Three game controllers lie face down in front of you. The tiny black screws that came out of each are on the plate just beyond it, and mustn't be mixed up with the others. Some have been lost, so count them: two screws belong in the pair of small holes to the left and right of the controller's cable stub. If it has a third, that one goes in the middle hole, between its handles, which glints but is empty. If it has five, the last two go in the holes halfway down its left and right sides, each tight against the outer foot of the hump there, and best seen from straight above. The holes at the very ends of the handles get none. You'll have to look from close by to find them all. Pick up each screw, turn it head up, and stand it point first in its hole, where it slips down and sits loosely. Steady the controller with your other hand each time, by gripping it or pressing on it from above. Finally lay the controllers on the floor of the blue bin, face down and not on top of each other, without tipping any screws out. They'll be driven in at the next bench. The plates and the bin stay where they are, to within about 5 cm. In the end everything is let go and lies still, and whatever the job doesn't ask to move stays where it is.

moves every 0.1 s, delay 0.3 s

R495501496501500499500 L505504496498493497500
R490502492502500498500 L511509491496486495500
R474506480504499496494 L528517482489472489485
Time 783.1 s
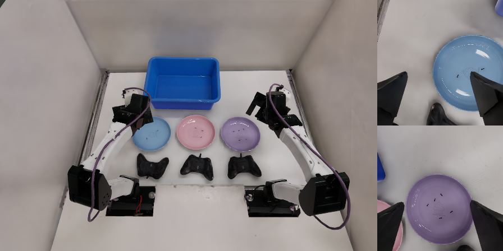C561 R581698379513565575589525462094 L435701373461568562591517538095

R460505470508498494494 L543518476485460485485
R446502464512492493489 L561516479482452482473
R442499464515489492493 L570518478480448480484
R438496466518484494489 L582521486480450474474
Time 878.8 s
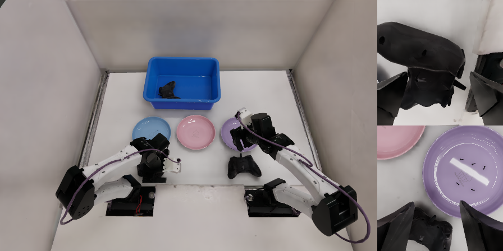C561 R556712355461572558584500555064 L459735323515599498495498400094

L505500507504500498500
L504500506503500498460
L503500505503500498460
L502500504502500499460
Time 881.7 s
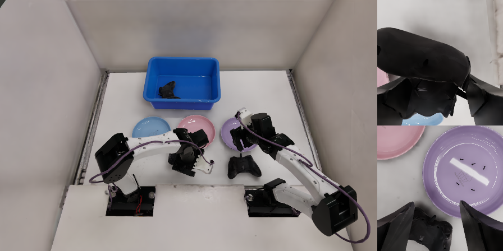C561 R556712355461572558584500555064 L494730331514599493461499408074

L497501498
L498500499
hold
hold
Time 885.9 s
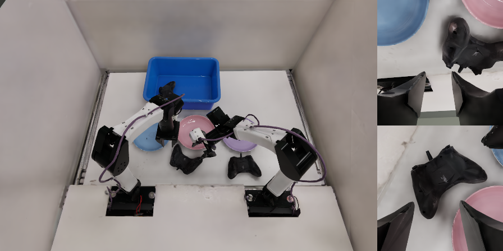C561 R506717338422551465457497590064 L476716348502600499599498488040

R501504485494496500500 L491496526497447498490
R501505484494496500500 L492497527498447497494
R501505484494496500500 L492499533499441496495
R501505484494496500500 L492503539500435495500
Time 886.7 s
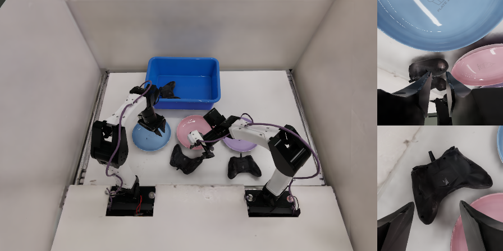C561 R504720336424551459451497587064 L466718365507600496549500587023

R501500497 L490526527501455495500
L490526522502468497500
R500498501 L490525510499481499500
R500498501 L490524501497489500500
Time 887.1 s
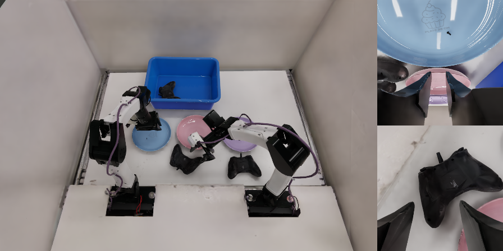C561 R505721334425549455449501586064 L462723373512599502497499600023

R500498501 L493516498497494500500
R500498501 L496509498498497500500
R500498501 L499503500
R500498501
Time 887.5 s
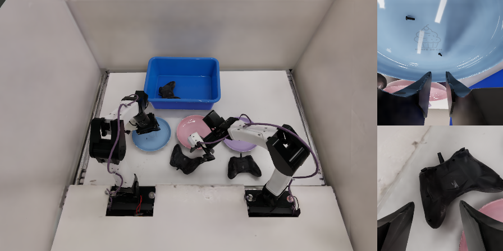C561 R505721333425549455449501586064 L458732377513599504472500596023

R500498501 L499502499
R500498501 L499502498
R500498501 L499502498
R500498501 L499502498
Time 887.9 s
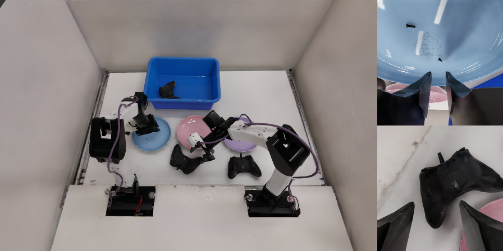C561 R505721333425549455449502586064 L458733377513599504471500596023

L499501498
hold
hold
hold
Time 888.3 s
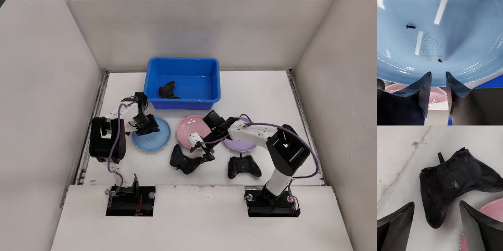C561 R505721333425549455450502586064 L458734377513599504470500595023

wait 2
R505502500 L496503501
R509502499501499501500 L493506502501499500500
R507509502502499502500 L491508502501498500500
R503514506504500503500 L492509502
R500521507503500503500 L496507503
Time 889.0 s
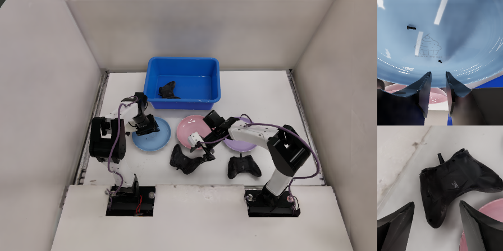C561 R505721333425549455449501586064 L458734377513599504470500595023

R499526508503500503500 L499506503
R500529506501500501500 L501506503
R503532503498500499500 L501506502
R503525503 L501507501
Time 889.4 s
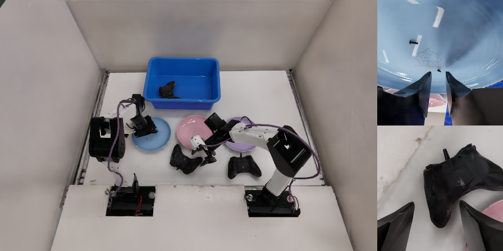C561 R507724332425549455449500586064 L455736376513599503466501594023

R502516504 L501508500500501500500
R501509506 L501506500
R501508506 L501503501
R501508505500500501495 L501502502
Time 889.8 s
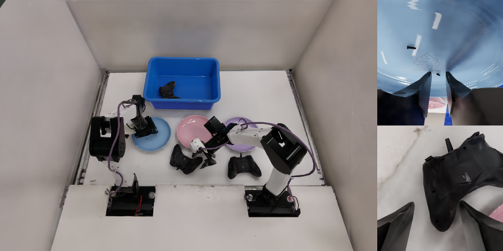C561 R507730331426550454448502586064 L455738376513599503466501594023

R501508505500500500495 L501502502
R501507503500500500494 L501502502
R501505501499500500494 L501502502
R500501501500500501495 L501502502
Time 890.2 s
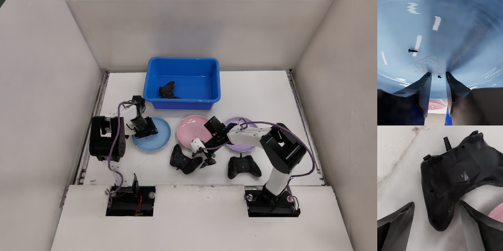C561 R507731332426550455449501586062 L455739376513599503466502594023

R500500500500500501494 L501502502
R500500499499500500494 L500502501
R500500498499500500494 L500502501
R500499498499500500494
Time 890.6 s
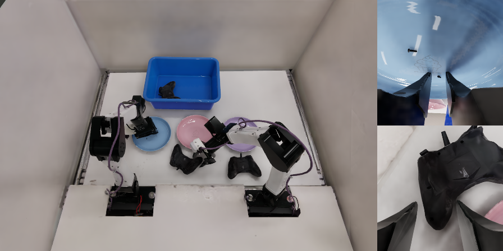C561 R507733333426550455449501586055 L455739376513599503466501594023

R500499498499500500494
R500500498499500499494
R500500499499500499494
R500500499499500499495
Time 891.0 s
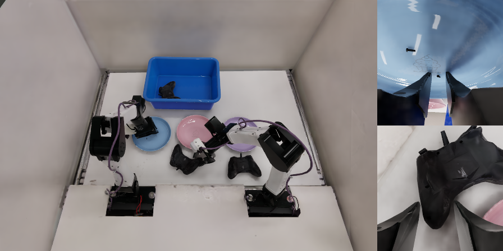C561 R507733333425549455449500586047 L455739376514599504467501594023

R500500499499500500495
R500500499499500500507
hold
hold
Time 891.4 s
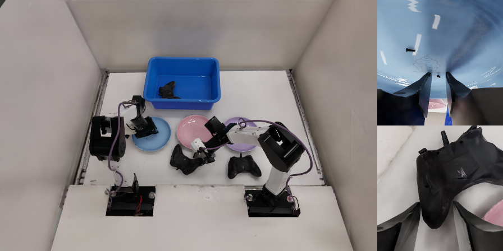C561 R507733333425549455449500586045 L455739376514599504467501594023

hold
L500501500499501501495
L500501500499501501495
L500501499499501501495
L500501499499501501495
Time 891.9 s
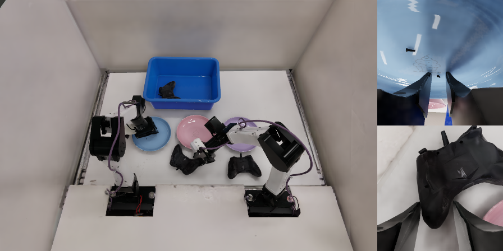C561 R507733333425549455449500586045 L455739376514599504467501594023

L500501499499501501495
L500501498499501501495
L500501497498501501495
L500501496498501501495
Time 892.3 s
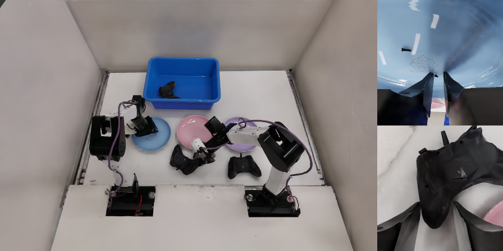C561 R507733333425549455449501586045 L455739377514599505467500594017

L500501495498501501495
L500501494497501501495
L500501493497501501495
L499501493497501501500
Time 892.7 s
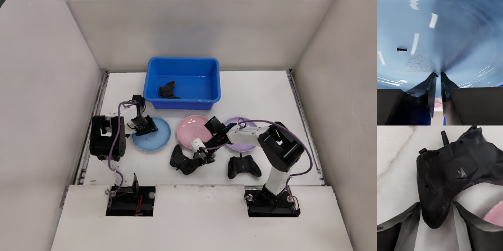C561 R507733333425549455449501586045 L455739378514599506467499594008

L499501493497500501500
L498501493497500501500
L499501493497500501508
L498501493497500501500
L499501494497500501500
L498501494
L499501495
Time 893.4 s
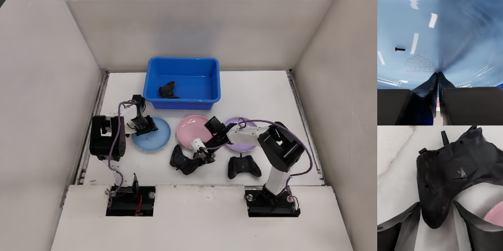C561 R507733333425549455449501586045 L455739379514599507467498594003

L498501496
L499501497
L498501497
L499501498
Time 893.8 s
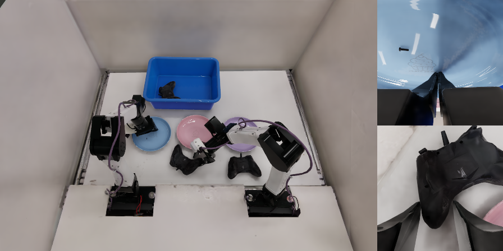C561 R507732333425549455449501586045 L455739378514599505467500594003

L499501498
L499501498
L499501499
L498501499
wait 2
L499494499
L499487499
L499479493498508504500
L500472490497516506500
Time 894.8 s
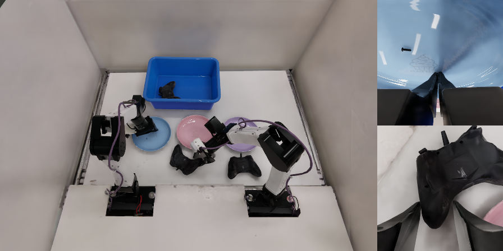C561 R507732333425549455449501586045 L455739377514599504467501594003

L502467489498535511500
L505463492500550513500
L508465501505560516500
L510468508508563517500
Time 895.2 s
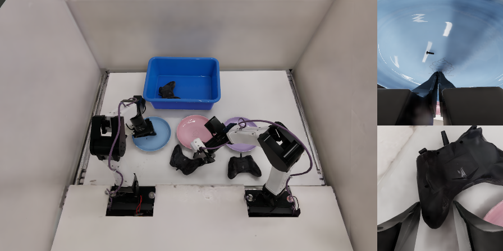C561 R507732333425549455449501586045 L454738371509599494471509595003

L510472513512564518500
L511473518515564517500
L512477521518558513500
L514476526521552509500
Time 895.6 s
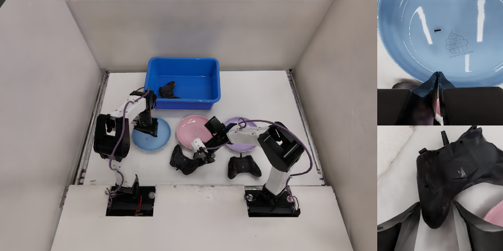C561 R507732333425549455449501586045 L456729365486598489528514595003

L516475532526549504500
L517477533528549502500
L521479533530552500500
L526478536532555498500
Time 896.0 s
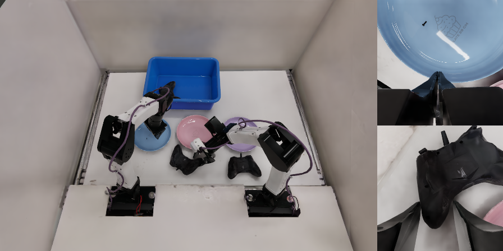C561 R507732333425549455449501586045 L459726363470595502571521567003

L530476536534558496500
L533472537536560493500
L535470532536559490500
L539469527535560487500
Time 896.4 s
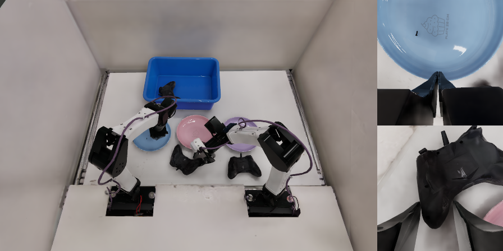C561 R507732333425549455449501586045 L460725362474592529596521521003

L542470518532559483500
L544470512530559481500
L547469504528559478500
L547468499527558475500
